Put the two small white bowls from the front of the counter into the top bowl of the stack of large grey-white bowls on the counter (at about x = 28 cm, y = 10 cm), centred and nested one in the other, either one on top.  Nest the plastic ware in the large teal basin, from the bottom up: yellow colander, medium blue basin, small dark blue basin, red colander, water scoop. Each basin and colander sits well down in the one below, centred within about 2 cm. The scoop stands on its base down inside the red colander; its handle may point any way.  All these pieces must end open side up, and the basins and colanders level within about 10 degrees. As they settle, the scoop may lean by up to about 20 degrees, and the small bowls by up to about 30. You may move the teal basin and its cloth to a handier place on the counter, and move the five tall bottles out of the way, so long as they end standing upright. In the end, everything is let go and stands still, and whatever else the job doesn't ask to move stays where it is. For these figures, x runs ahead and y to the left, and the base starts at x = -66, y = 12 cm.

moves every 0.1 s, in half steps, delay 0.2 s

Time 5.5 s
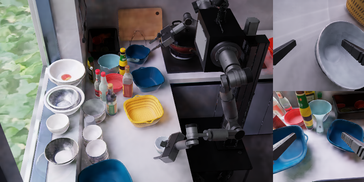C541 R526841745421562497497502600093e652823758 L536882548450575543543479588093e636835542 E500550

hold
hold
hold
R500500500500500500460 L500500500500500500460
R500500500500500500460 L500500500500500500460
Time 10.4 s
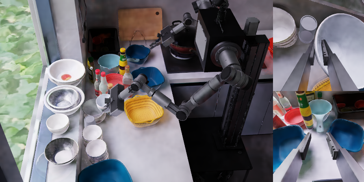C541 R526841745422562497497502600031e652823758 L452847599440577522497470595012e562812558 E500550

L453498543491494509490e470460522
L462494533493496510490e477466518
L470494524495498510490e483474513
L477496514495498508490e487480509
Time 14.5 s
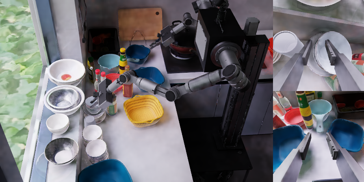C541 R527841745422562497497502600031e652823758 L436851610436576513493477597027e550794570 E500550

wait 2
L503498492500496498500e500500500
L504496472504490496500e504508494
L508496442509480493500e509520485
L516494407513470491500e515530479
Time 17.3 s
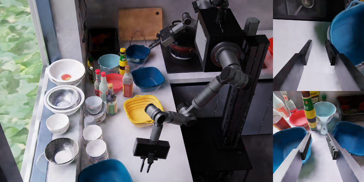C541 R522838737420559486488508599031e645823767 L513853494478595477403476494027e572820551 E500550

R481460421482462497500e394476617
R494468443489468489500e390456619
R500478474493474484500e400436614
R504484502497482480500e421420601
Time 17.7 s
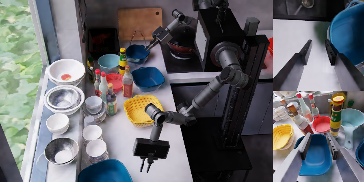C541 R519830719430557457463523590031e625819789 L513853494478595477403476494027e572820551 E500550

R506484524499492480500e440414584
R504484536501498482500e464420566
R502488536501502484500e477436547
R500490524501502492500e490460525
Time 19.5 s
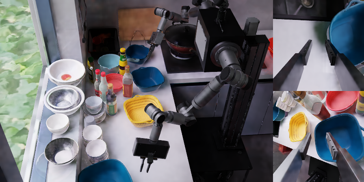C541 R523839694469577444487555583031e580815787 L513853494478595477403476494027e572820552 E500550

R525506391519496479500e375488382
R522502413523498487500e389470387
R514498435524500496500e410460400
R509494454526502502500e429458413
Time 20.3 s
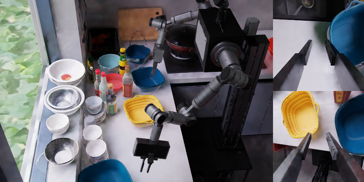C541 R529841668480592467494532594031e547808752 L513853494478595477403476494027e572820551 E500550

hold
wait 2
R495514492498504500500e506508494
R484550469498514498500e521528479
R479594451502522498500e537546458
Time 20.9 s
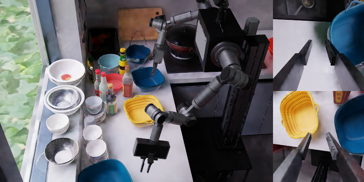C541 R527842667479592467495533594031e548810750 L513853494478595477403476494027e572820551 E500550

R482622445504524500500e551556449
R489630451506520504500e559556450
R498614466510514507500e553544457
R505572480508506505500e536526470
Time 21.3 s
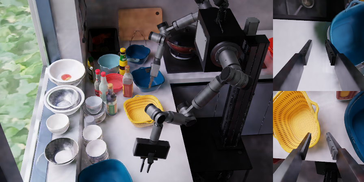C541 R523866657473593474511530595031e555818743 L513853494478595477403476494027e572820551 E500550

R505526492e515510489
hold
hold
hold
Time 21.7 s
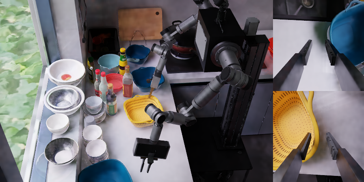C541 R524876655471593478514527595031e561823738 L513853494478595477403476494027e572820551 E500550

hold
R500498498500500500470
R500498498500500500470
R500500500500500500481
R500500500500500500494
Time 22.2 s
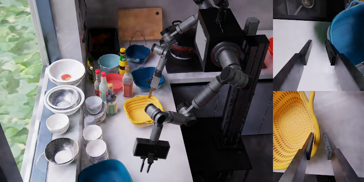C541 R524876654471593477513527595005e561823738 L513853494478595477403476494027e572820551 E500550

hold
hold
hold
hold
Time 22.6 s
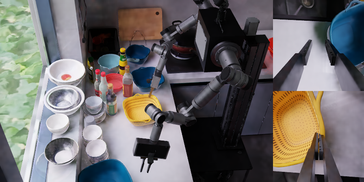C541 R524875654471593477513528595002e561822737 L513853494478595477403476494027e572820551 E500550

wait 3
R492478499498500500499e494496498
R474420496494500502499e479482491
R462356497490498503499e459464479
R464318504488496505499e448450474
R473318514487492507499e448446474
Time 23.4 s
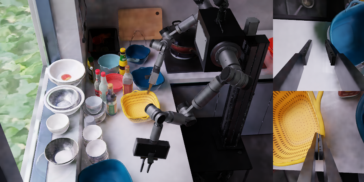C541 R518854655470591473513532594002e555817735 L513853494478595477403476494027e572820551 E500550

R487348519489490507499e459452479
R495406516496494506499e475468484
R498464506e490486493
R500492500
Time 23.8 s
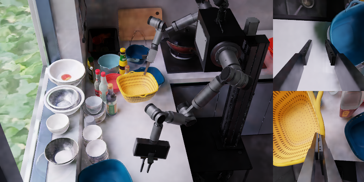C541 R515827658467588466507538592002e548810732 L513853494478595477403476494027e572820551 E500550

hold
hold
hold
L491504487494500500500e507504490
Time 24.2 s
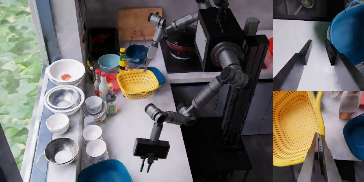C541 R515827658467588467506537593002e547809731 L513853494479595476403476494027e574821549 E500550

L468518462482500503500e524516468
L446538442470502504500e546526443
L439564446466508504500e561528428
L450584465470512504500e567524428
L471588484480512503500e558516440
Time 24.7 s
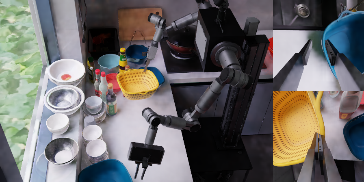C541 R515827658467588467506537593002e547809731 L503861484475588459404472500027e580823541 E500550

L490564493490510499500e537508462
L500524496e515502485
hold
hold
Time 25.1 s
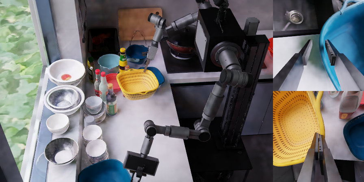C541 R515827658467588467506537593002e547809731 L499874482472583453404473509027e588826532 E500550

hold
hold
L500500500500500500473
L500500500500500500473
L500500500500500500484
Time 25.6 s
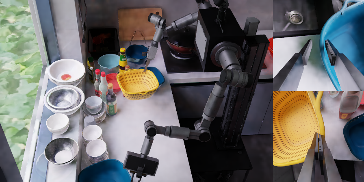C541 R515827658467588467506537593002e547809731 L499874482471583453404472509010e589826532 E500550

hold
hold
hold
hold
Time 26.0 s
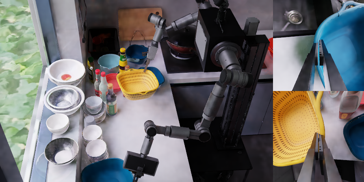C541 R515827658467588467506537593002e547809731 L498874482471583453405472509003e589826532 E500550

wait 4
L502494498e502500500
L513480493502502500498e508502495
L525460486502504500498e517502485
L535442482504506502499e521500479
L543426481504510502499e526500476
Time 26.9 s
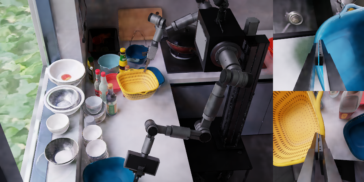C541 R515827658467588467506537593002e548809731 L501870481471584454404473511002e590826530 E500550

L551414485502514502499e528498472
L557408490500520504499e532498472
L558408496498522504499e532498472
L558410502494524504499e528494472
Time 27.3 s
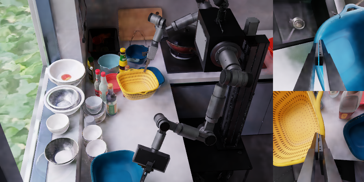C541 R515827658467588467507537593002e548809731 L512851478464584459407471523002e596826525 E500550

L556418506490524501499e526494476
L550434507490522501499e521494479
L538450506492516501499e517496485
L522472505494508500499e509496491
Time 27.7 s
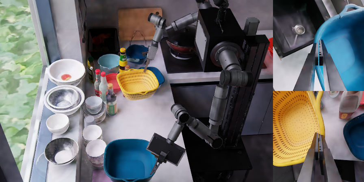C541 R515827658467588467506537593002e547809731 L525832479455580462414472543002e601825519 E500550

L508490503e504500496
hold
hold
hold
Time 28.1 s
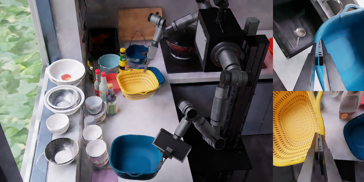C541 R515827658467588467506537593002e547809731 L527830480454580461415473546002e603825518 E500550

hold
L495506508500502500499e504502504
L486524529500510498499e509510513
L476548559498520494499e517518523
L470568590497528490499e522524534
L468582620499536490499e529528544
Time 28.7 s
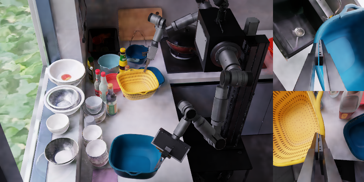C541 R515827658467588467506537593002e547809731 L524835486453580464419476553002e605827521 E500550

L470590648503542492499e537530553
L478592675504544494499e542530559
L489584696506546498499e546528563
L502570707510548501499e548524565
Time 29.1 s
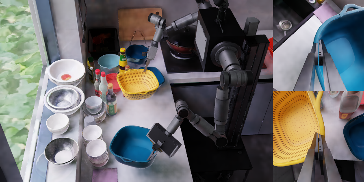C541 R515827658467588467506537593002e547809731 L517856523448584482441480578002e613833533 E500550

L514552709514544503499e546518565
L521532702516540505499e544514563
L524514682518534507499e540508557
L524500652515526509499e537504547
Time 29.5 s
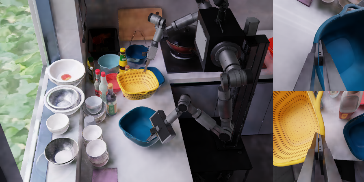C541 R515827658467588467506537593002e547809731 L520866567444582509470470590002e622837545 E500550

L523492612512520507499e528502536
L514492563508510505499e515500521
L505496522e506500506
L502500504
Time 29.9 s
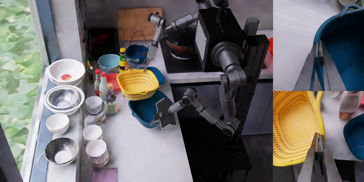C541 R515827658467588467506537593002e547809731 L524865588442579522483462591002e627838552 E500550

hold
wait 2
L501512510496498496499e490500505
L504536528489496489499e475502520
L503544540481494491499e468502530
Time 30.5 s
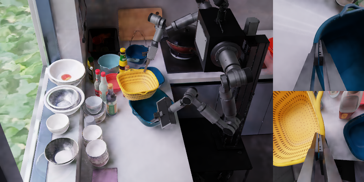C541 R515827658467588467506537593002e547809731 L524867589443580521481463591002e627838554 E500550

L500528534484494495499e474502524
L499508514492498499499e487500511
hold
hold
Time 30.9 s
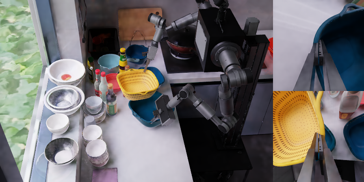C541 R515827658467588467506537593002e547809731 L524873596446583511477472593002e623838557 E500550

hold
hold
L500488500500500500526
L500476500500500500526
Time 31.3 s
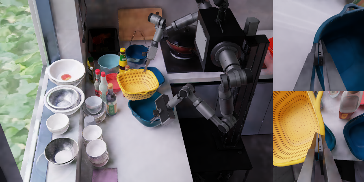C541 R515827658467588467506537593002e547809731 L524873596446583511477473593002e622838558 E500550

L500472500500500500517
L500472500
L498472500
L498472500
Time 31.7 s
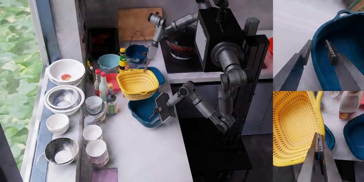C541 R515827658467588467506537593002e547809731 L524867595446584511476473593027e619838559 E500550

L500472500
L500484500
L500496502
hold
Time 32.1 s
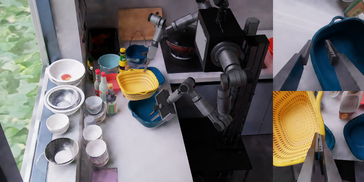C541 R515827658467588467506537593002e547809731 L524863595446584511476473593027e617838561 E500550

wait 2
L491494479498500500500e486498493
L471476430490498499500e457496477
L452448373482496499500e420490461
L447414338478494501500e395478447
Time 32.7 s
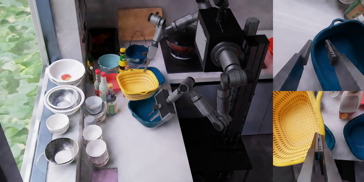C541 R515827658467588467506537593002e547809731 L520859585447584506475478594027e609837557 E500550

L453384331480496503500e384464440
L467370339482498505500e386452438
L485372365486498505500e400446443
L499394402490500505500e423450457
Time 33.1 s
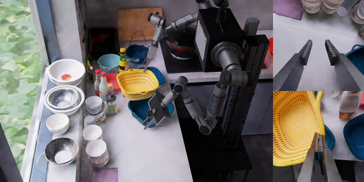C541 R515827658467588467506537593002e547809731 L512838554446584493473490596027e592831548 E500550

L502434444494500506500e456468475
L501476480e485488491
L500494498
hold
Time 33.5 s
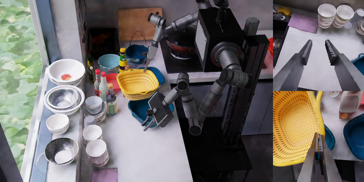C541 R515827658467588467506537593002e547809731 L512823539443582489473494596027e579824541 E500550

hold
hold
R516518501498490498499e509514517
R552554505497466492499e529538550
R583574512495452490499e545552573
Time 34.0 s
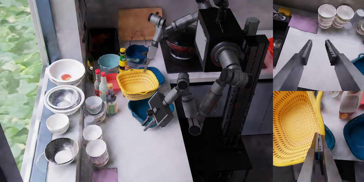C541 R516828657469588464503539592002e549811734 L513823539443582489473494596027e579824541 E500550

R573558513495464492499e540540561
R532526508498486496499e518518525
R506504502
hold
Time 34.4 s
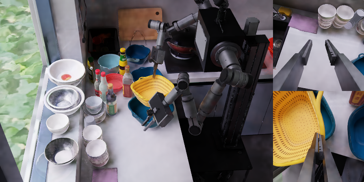C541 R530840659484589456482541589002e555818743 L512823540443582489473494596027e579824541 E500550

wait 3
R493532491e512510505
R481606481508498505499e536530508
R481660483517494511499e551540509
R492634493515492511499e544532509
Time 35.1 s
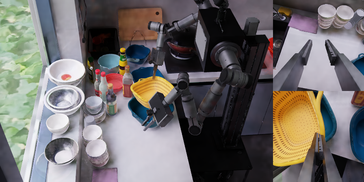C541 R528849657482589457480539590002e558820744 L512823540443582489473494596027e579824541 E500550

R500556500506496504499e520514505
R500508500
hold
hold
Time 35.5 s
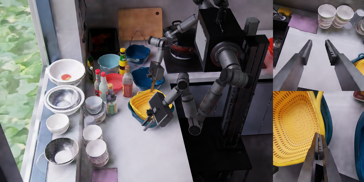C541 R527867657480591464476531592002e565825745 L512823540443582489473494596027e579824541 E500550

hold
R500488504500500500526
R500478506500500500526
R498474506500500500517
R497474508
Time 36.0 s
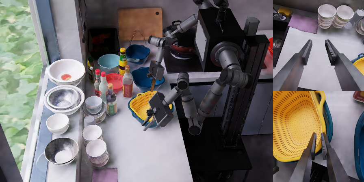C541 R527865657479591463476532592023e564824745 L512823540443582489473494596027e579824541 E500550

R497472508
R497472508
R497474508
R500486504
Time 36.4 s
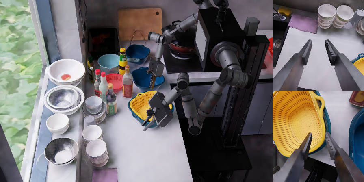C541 R526858658480591463476532592027e561823745 L512823540443582489473494596027e579824541 E500550

hold
hold
hold
R494508524502502496500e501500512
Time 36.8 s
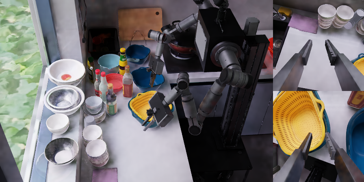C541 R526857659480591463476532592027e561822748 L512823540443582489473494596027e579824541 E500550

R484524585509510483500e509502541
R482538657512516467500e517502573
R490536706511520457500e529498602
R507520729507522454500e536490615
R523496724499522458500e544482617
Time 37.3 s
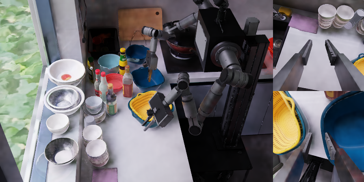C541 R523863695500596471495528596027e565821762 L513823539443582489473494596027e579824541 E500550

R535474697492518465500e547476605
R534464651490512475500e539476581
R522474588493508487500e525484548
R508490533e511494519
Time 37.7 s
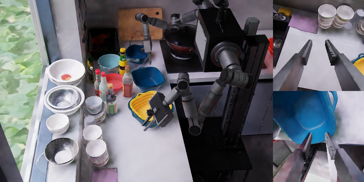C541 R529859731518593466512532594027e572818779 L513823539443582489473494596027e579824541 E500550

R502498506
hold
hold
hold
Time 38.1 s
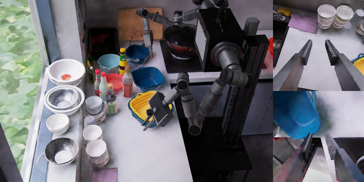C541 R530858736519592465515533593027e575818782 L512823540443582489473494596027e579824541 E500550

R499536486498496498500e505512486
R501608460498490498500e519536457
R509622456500490498500e525540453
R510558477e512518477
R502510494
hold
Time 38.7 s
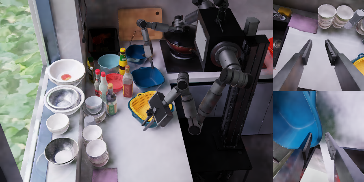C541 R532877729523591466509533594027e578823777 L512823540443582489473494596027e579824541 E500550

hold
hold
R500500500500500500473
R500500500500500500473
R500500500500500500484
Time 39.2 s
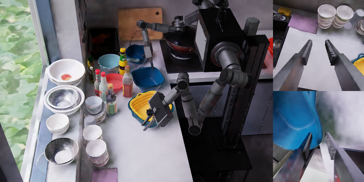C541 R532877729523591466509533594010e578823777 L512823540443582489473494596027e579824541 E500550

hold
hold
hold
hold
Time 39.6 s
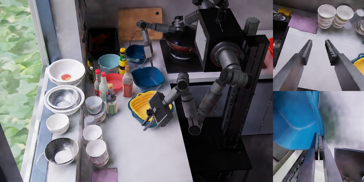C541 R532876728523591465509534594003e577823776 L512823540443582489473494596027e579824541 E500550

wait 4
R503482490498496500499e492498495
R512438469492484499499e477498482
R527398454488470503499e464494470
R535384456488464505499e458492463
R536398472492468505499e458490465
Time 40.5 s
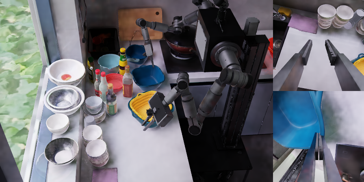C541 R536862722527589464496538592002e573822773 L512823540443582489473494596027e579824541 E500550

R525436486496478504499e473492476
R508476495500490502499e489496491
R502494500
R500498500
